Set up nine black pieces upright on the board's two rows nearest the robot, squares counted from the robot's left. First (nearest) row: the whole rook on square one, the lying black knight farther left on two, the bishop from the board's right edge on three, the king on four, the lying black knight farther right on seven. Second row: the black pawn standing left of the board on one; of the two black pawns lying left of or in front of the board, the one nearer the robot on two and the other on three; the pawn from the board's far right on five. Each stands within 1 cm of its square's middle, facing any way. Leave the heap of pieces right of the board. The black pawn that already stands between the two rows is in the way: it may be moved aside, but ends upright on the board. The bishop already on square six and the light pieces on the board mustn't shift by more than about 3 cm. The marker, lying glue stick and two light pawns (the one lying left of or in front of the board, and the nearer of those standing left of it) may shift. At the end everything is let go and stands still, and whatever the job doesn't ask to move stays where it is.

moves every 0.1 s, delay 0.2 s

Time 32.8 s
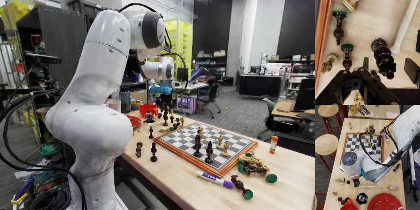C515 R513578493499600499417499556055e478472385

R500498496
R501496497
R501496497
R500497498
hold
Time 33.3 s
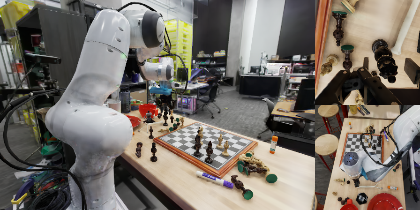C515 R513579492499600500417500556055e478472385

hold
hold
hold
hold
hold
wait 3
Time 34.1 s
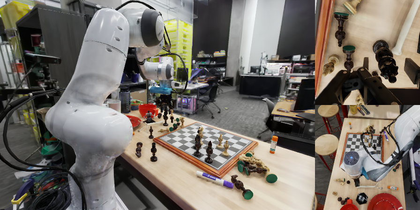C515 R513578492500600500417500556055e478471384

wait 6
R500500502500500500460
R500500502500500500460
R500500502500500500460
R500499502500500500461
R501499501500500500473
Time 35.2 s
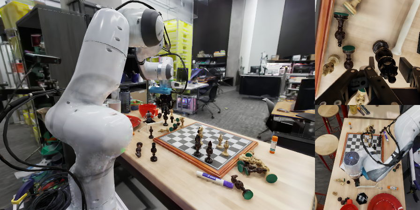C515 R513578492500600500417500556033e478471384

R501499501500500500473
R501495501500500500473
R500491501
R501477494
R502465487
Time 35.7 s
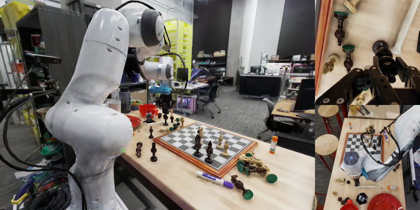C515 R513577492500600500417500556027e477471384

R506457461
R510453438
R513463412
R512474394
R511487384
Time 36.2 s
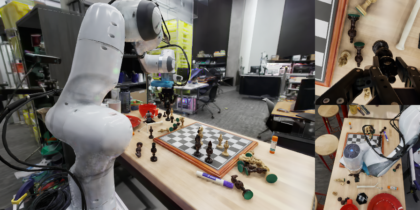C515 R518566486502600499418502557027e475467378

R509494383
R508498385
R507500388503500501490
R506500393503500501490
R505500397503500501490
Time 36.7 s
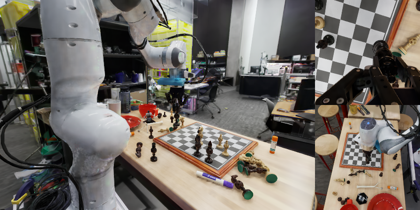C515 R526561448501600497418502557027e464456355

R502508417504500501490
R499516435504499501490
R495520460504499500490
R493521478503498500490
R493514490
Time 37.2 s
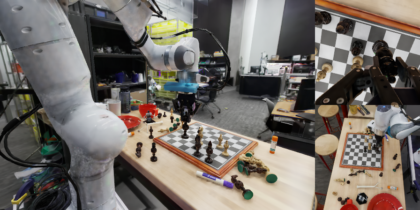C515 R531563416500600498419501558027e453454338

R494507494
R496502496
R496501496
R496501496
R496500496
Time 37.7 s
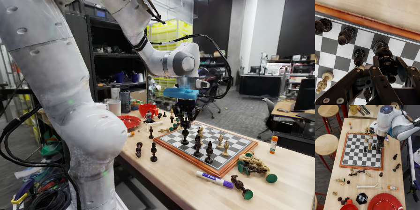C515 R531568413500600498418501558027e452454337

R496499496
R497498498
R497498499
R498499500
hold
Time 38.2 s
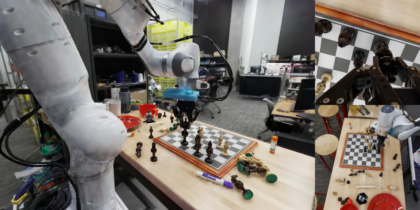C515 R530568412500600500418500557027e451454336

hold
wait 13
R501503501
R501504501
R501508501
R501511501
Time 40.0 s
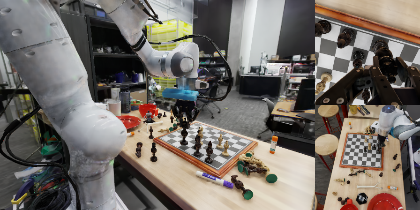C515 R529568411500600500418500557027e450454336

R500512500
R500513500
R499510499
R499507499
R499504499
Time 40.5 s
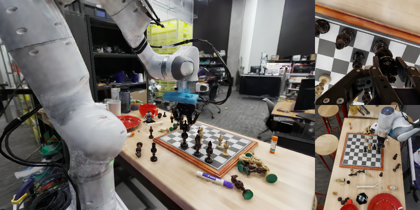C515 R530571412500600500418500557027e452454337

R499502499
hold
hold
R499500499500501500527
R499500499500501500527
R499499500500501500527
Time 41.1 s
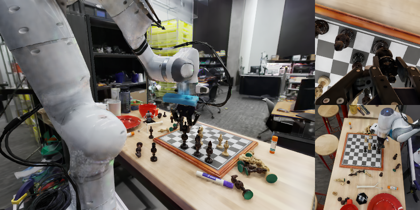C515 R530573412500600500418500557027e453454338

R499499500500501500521
R499494500500500500509
R500489500
R500471500
R499453499
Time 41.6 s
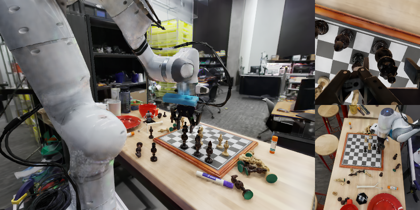C515 R530573412500600500418500557054e452454338

R497439509500502499500
R496433519501503499500
R492447546502504498500
R488463570502505498500
R486481588501505499500
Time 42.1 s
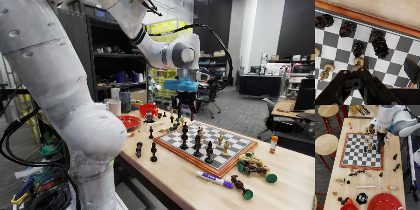C515 R531557416501600502419500558054e449454335

R487494598500505500500
R491508603500506501500
R495516604500506501500
R499535593500505500500
R502550581500505499500
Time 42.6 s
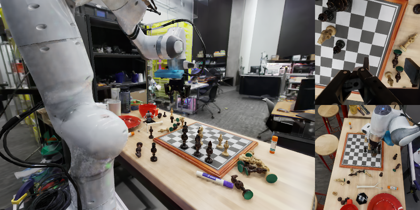C515 R524550446505600506422500563054e455455345

R505567553499504498500
R506577530498503498500
R506570514498501498500
R505559506498500497500
R504540502498500497500
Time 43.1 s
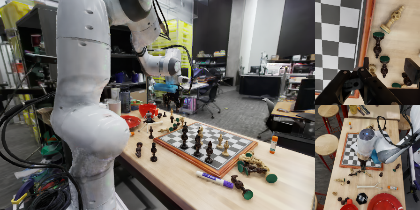C515 R523571469503600508426497567054e470460365

R503525500498500497500
R502511500498500497500
R502503499498500496500
R503500499498500496500
R502500499498500496500
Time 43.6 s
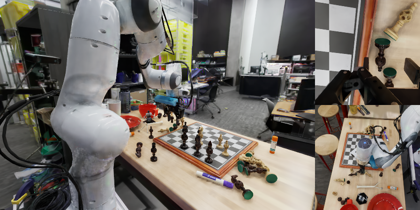C515 R523585470502600508426496567054e476464372

R502500499498500497500
R502500499498499497500
R501500500499499497500
hold
hold
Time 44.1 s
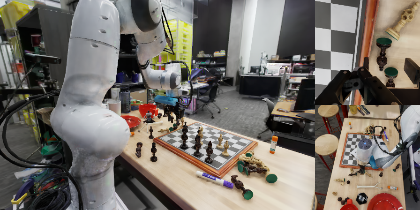C515 R524585470504600507426499567054e476464372

hold
hold
hold
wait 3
R500503500500500500465
R500506500500500500465
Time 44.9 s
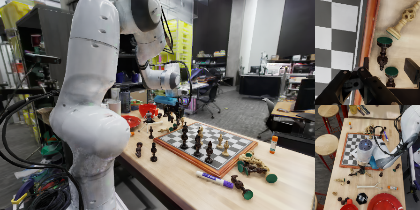C515 R524585470506600506426500567054e476464372

R499515501500500500466
R499523501500500500480
R499527502500501501495
R500529502
R501524502
